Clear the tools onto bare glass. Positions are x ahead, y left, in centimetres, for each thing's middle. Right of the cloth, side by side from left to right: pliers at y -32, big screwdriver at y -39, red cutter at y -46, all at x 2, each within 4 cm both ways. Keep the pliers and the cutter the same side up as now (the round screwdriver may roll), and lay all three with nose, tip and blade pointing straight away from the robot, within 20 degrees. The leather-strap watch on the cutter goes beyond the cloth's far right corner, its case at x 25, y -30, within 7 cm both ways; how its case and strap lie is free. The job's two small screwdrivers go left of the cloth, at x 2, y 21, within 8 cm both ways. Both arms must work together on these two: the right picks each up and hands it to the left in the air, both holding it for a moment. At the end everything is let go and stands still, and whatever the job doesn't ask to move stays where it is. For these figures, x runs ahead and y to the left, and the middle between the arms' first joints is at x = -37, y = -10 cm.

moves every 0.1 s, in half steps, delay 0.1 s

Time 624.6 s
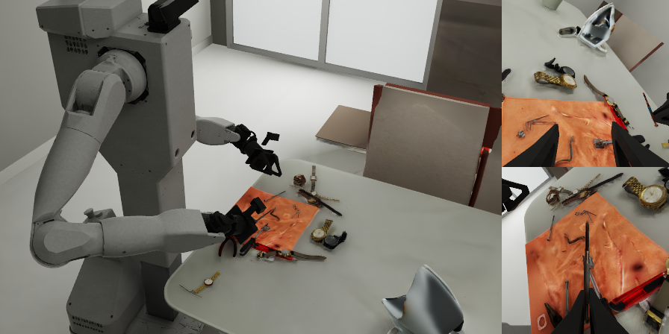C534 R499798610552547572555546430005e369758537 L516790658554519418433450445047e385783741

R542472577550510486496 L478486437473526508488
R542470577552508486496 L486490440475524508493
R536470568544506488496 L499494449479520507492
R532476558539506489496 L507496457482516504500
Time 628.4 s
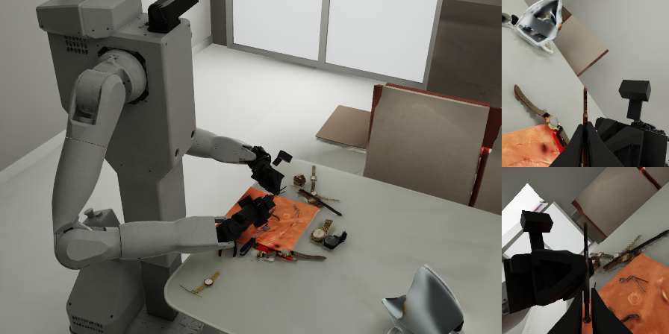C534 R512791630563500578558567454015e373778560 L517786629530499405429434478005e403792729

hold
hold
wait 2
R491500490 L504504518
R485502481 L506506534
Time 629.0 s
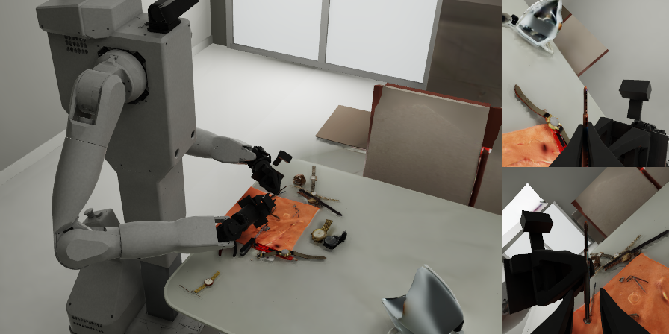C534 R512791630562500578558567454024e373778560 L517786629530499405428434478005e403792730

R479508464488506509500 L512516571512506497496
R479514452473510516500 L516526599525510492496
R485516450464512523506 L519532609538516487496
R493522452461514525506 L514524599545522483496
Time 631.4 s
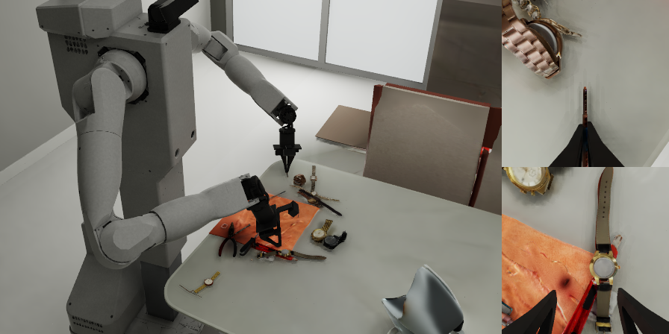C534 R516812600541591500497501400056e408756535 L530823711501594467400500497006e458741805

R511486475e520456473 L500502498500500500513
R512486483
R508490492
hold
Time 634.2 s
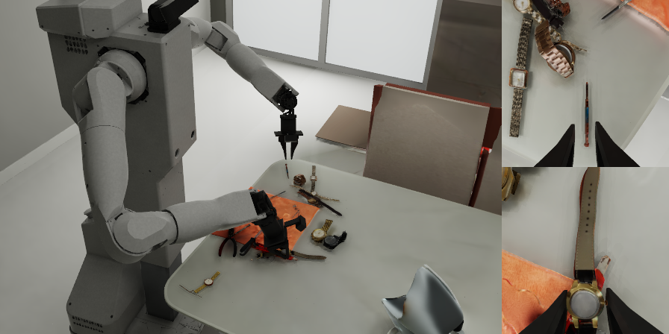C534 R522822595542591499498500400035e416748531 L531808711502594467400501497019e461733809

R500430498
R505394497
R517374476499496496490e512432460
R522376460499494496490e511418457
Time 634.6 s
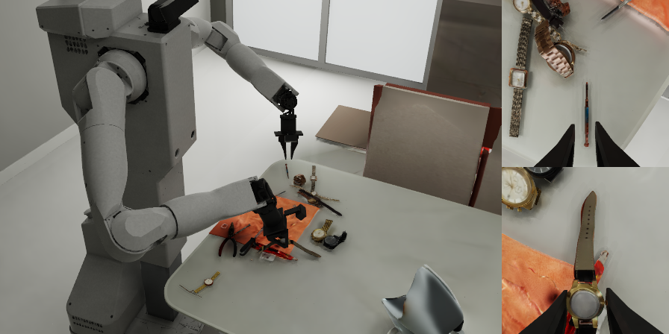C534 R522809596541591500498501400035e417744528 L531808711502594467400501497019e461733809

R533408421498486498490e500412453
R550440386497482497490
R560472357495484497490
R554494358496484499490
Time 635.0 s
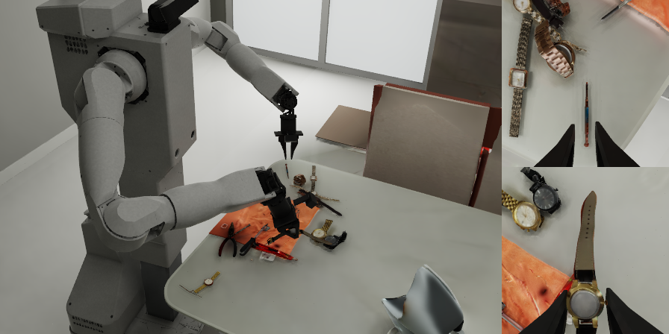C534 R530793584542591506511502401035e418731521 L531808711502594467400501497019e461733809

R537538391496482501490e503458485
R529568413496484501490e515470493
R520580452498488500490
R522572479499494496490
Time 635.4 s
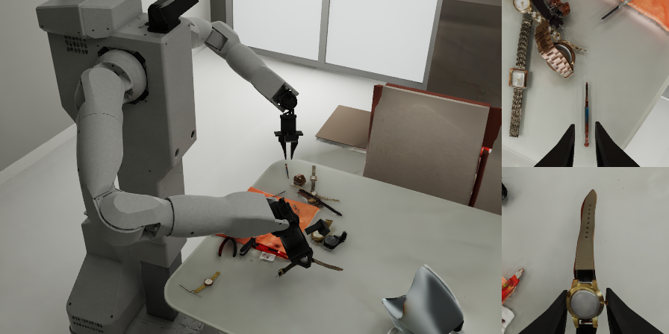C534 R535804563539591509523500403035e417725519 L531808711502594467400501497019e461733809

R508574500
R498574511
R493566506
R497550505
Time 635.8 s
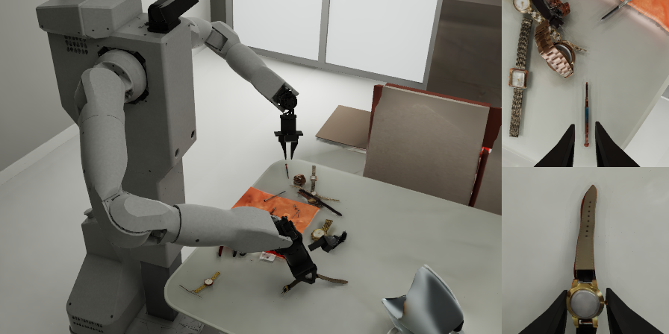C534 R537819563540591511525500403035e420729521 L531808711502594467400501497019e461733809

R500530500
R500518502
R502506500500500500523
R500502500500500500523
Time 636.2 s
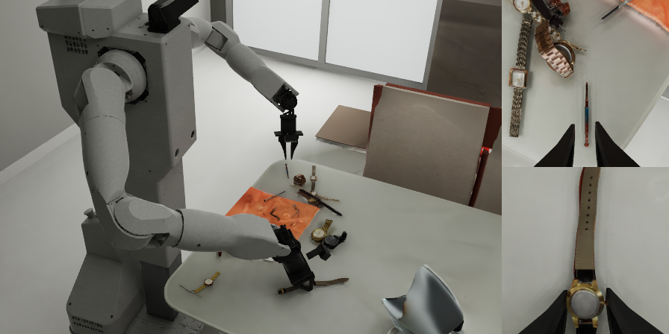C534 R537823562540591510525500403036e421732523 L531808711502594467400501497019e461733809

R500500500500500500521
hold
hold
hold
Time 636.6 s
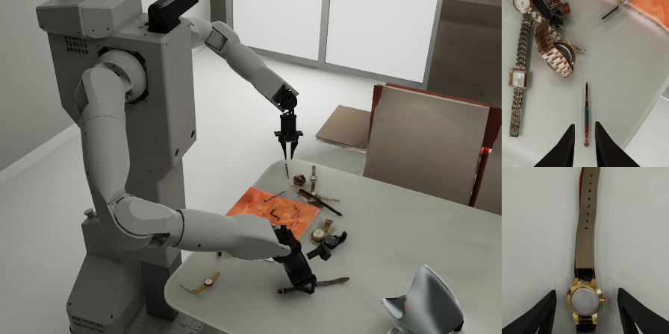C534 R537823562540591510525500403057e421731523 L531808711502594467400501497019e461733809

R500482500
R500466500
R495442505500488498500
R491422512498476498500
R485438516496460499500
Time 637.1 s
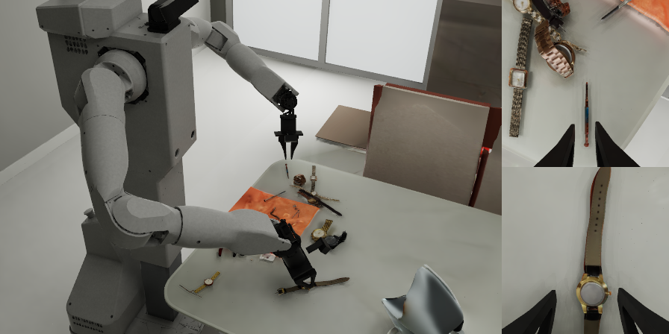C534 R536817565539591513531501405057e421729521 L531808711502594467400501497019e461733809

R488460519495448497500
R485482524498444498496
R485488524498444498500
R487490525496444499500e509502502
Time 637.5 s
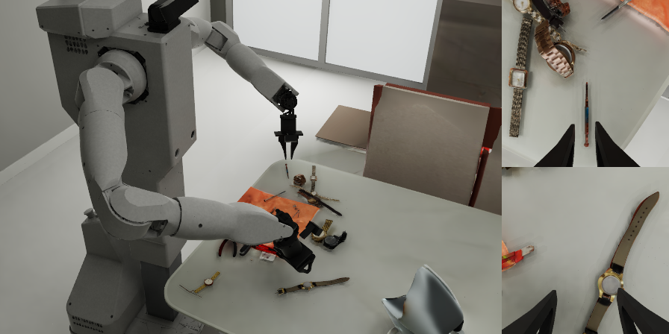C534 R531811571532591526564500423054e421721519 L531808711502594467400501497019e461733809

R494488526495444497500e508516508
R490498535498442498500
R468520538497442505500
R477508534498442500495e517516512
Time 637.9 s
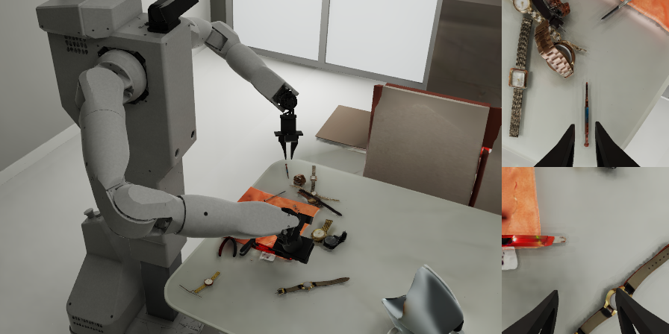C534 R526812578516592535592499460053e424721520 L531808711502594467400501497019e461733809

R493490530497442497495e515524513
R491496531499444496495
R470516538499442504500
R472512537497442503500e523526519
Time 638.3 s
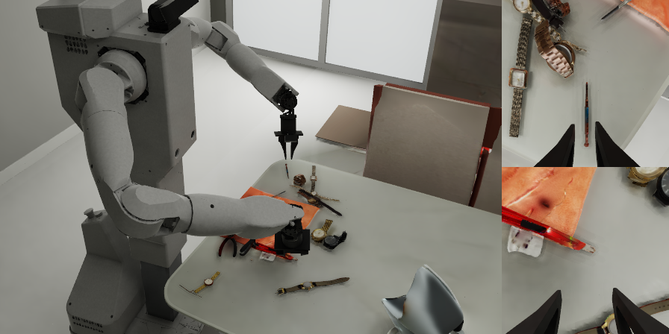C534 R525810582505592538600496495046e428723522 L531808711502594467400501497019e461733809

R487498534496442499500e521532522
R488496538500442498500
R472512537497442503500
R475510536497442503494e526524523
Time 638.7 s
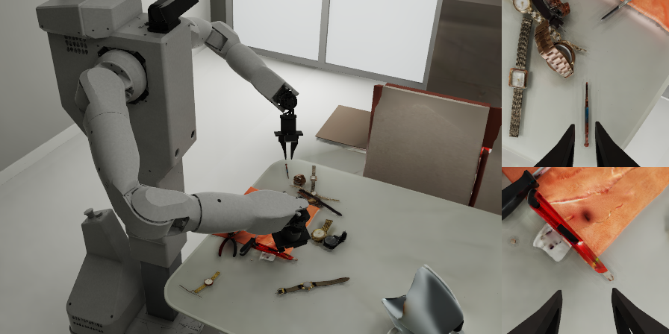C534 R520810589490593534593497537046e433726525 L531808711502594467400501497019e461733809

R483502535498442500494e524530525
R488498538502444498495
R472510537498442502500
R478506530496448501500
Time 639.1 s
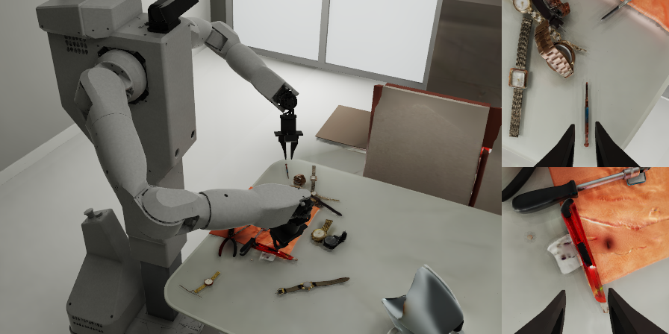C534 R516811595477594526571498571039e438730529 L531808711502594467400501497019e461733809

R488500527498454500500e521518522
R497492521500470498500e512518516
R498498517500484498500
R488508509500492502500
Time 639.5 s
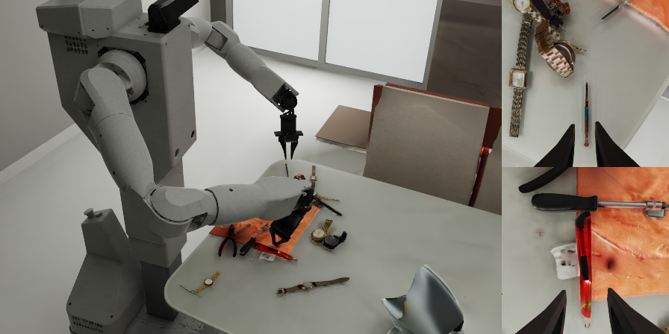C534 R515810599472594517549499587038e442732532 L531808711502594467400501497019e461733809

R492508502
hold
hold
hold
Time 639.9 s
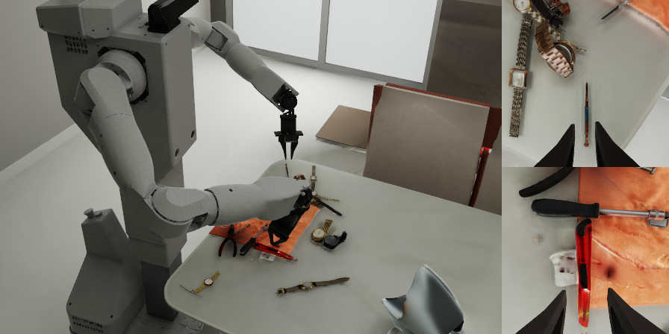C534 R513811600470594516547499588038e443732533 L531808711502594467400501497019e461733809

R505504495
R510508491
R521526485
R527542484
R517550492
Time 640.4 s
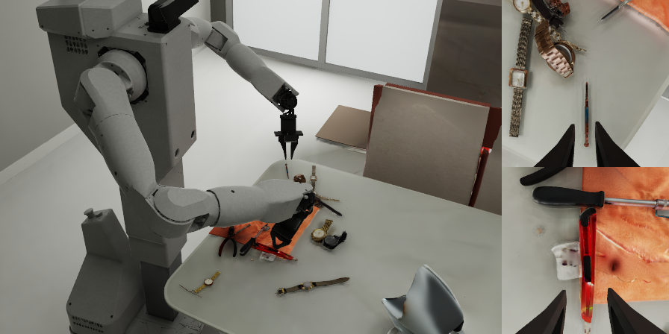C534 R516814597470594516546500589038e443733534 L531808711502594467400501497019e461733809

R502550502
R495538503
R495524507e496524511
R499510506500500500462e496518509
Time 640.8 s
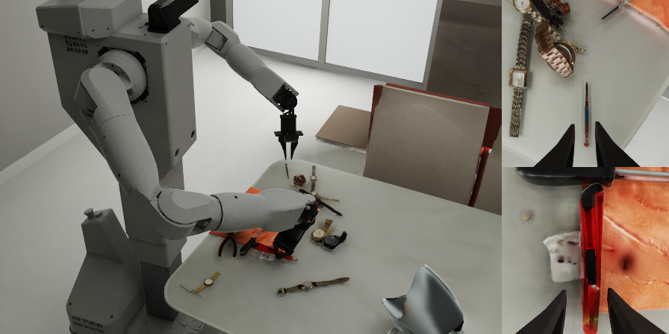C534 R517822596470594516547500589038e444736536 L531808711502594467400501497019e461733809

R498506502500500500462
R496504501498500500478
R500502500498500500485
R500502498500498500485
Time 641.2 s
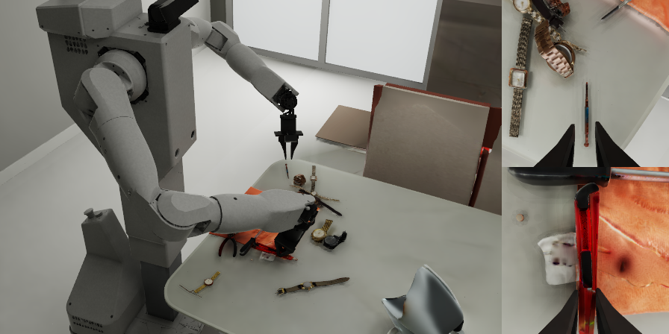C534 R518822597470594516546499589016e444738537 L531808711502594467400501497019e461733809

R500502500500498500485
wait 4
R500482500
R500464500
R484434473
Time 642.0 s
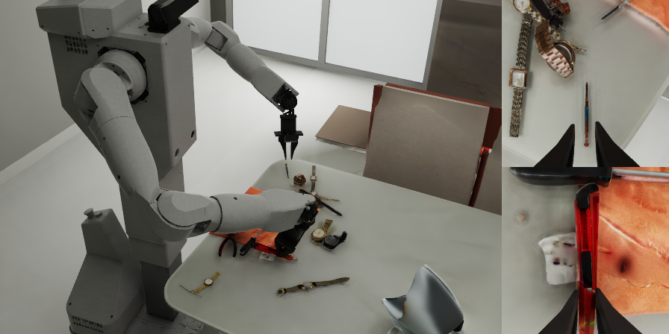C534 R517822597469594515546500589016e443737536 L531808711502594467400501497019e461733809

R470408451
R451430402
R437464375498502498490
R420490366
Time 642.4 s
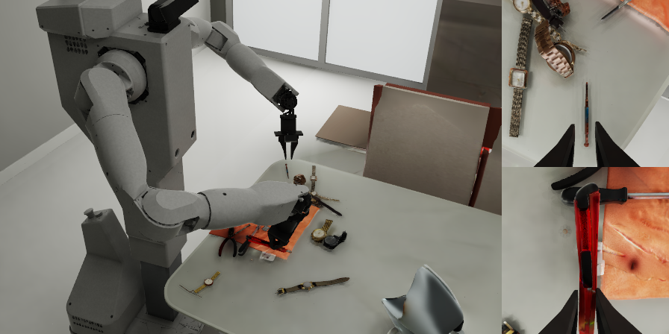C534 R511809588470594516544499590016e435730528 L531808711502594467400501497019e461733809

R407502369500500502490
R410498377
R412496376500498500490
R414498374
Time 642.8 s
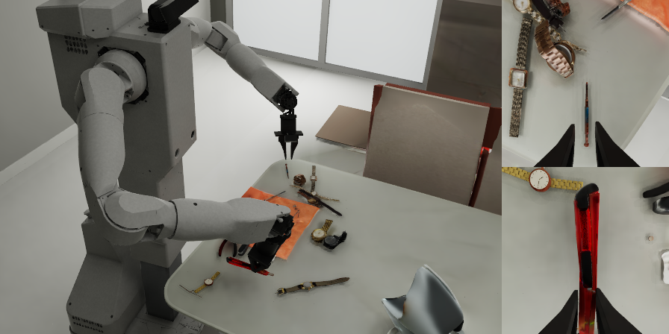C534 R495809564469594514543500590016e416724519 L531808711502594467400501497019e461733809

R415500380
R432522407
R460528450502500500490
R473534471e513444487
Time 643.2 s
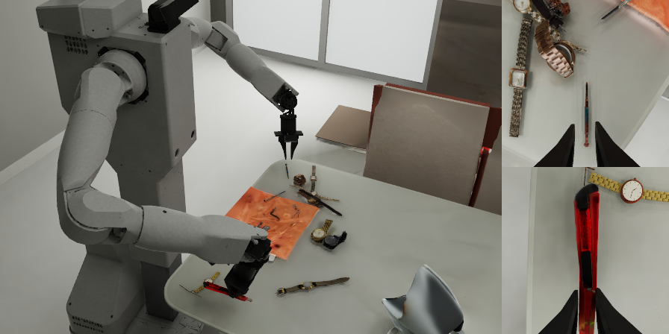C534 R480812542469594513543502590016e400718514 L531808711502594467400501497019e461733809

R494534483e529454491
R515536476501498494490e532474497
R516532478e525490501
R513520485
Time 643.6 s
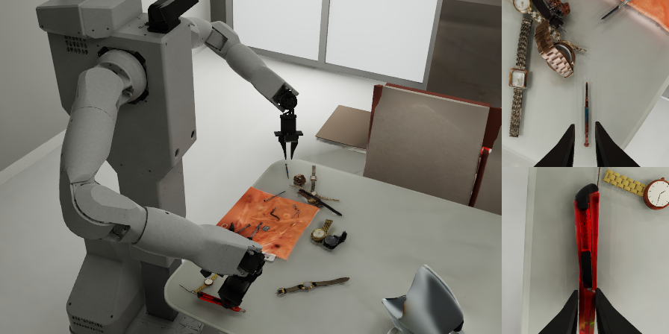C534 R476821541468594514542500591016e402714513 L531808711502594467400501497019e461733809

R513502501502502498521
R505500505502502500521e497510503
R503498505502500500518e494510501
hold
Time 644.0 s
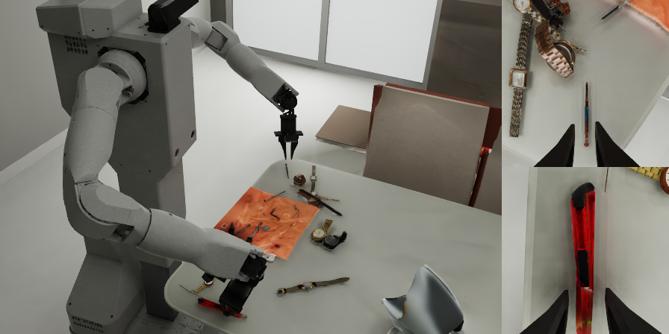C534 R478823540469594514542500591035e404714513 L531808711502594467400501497019e461733809

Re494508501
R500500500
R500500500
R504496499
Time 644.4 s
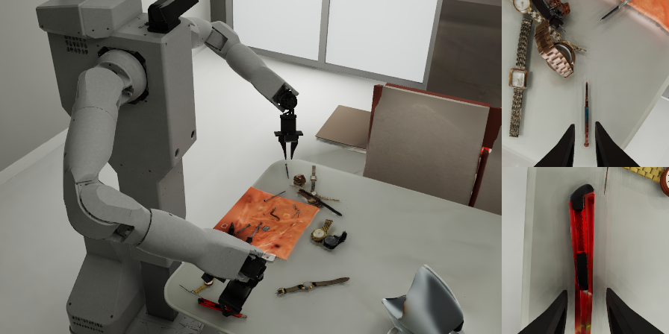C534 R477823540469594514542500591036e404714513 L531808711502594467400501497019e461733809

R506494499
R505496503
R502498502e494510501
R502498502e492510502
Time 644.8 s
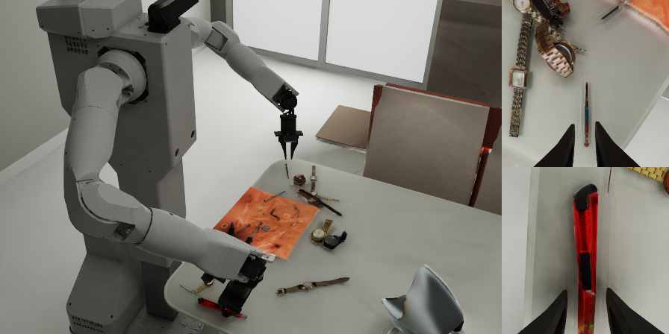C534 R477823539469594514541500591036e404713513 L531808711502594467400501497019e461733809

R502496502e492510502
R502480502
R500466502
R508432517500508498500
R510410533500516498500
R517434558502534498500e471508498
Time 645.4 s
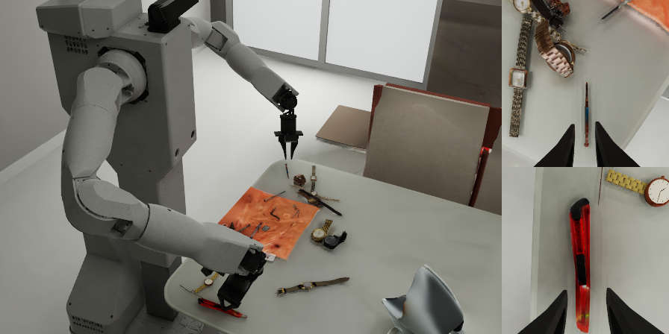C534 R477816542468594515545501589036e403711512 L531808711502594467400501497019e461733809

R520468571502548498500e476532503
R506500591505560503500e477546507
R485520604508566508500e477548509
R490516609508568508500
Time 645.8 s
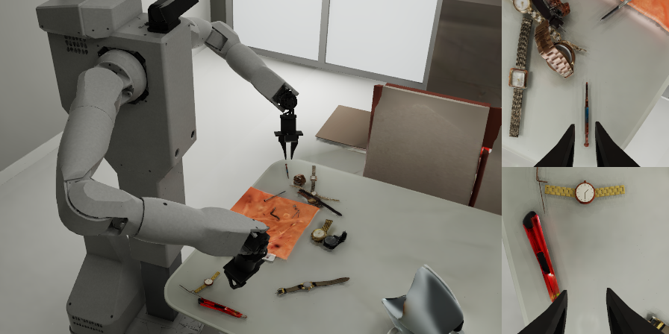C534 R483807553477595523568498574036e400712512 L531808711502594467400501497019e461733809

R498510599507564505500
R506506589504556501500e483534508
R510502582504552501500e484538510
R508508590505560503500e486538511
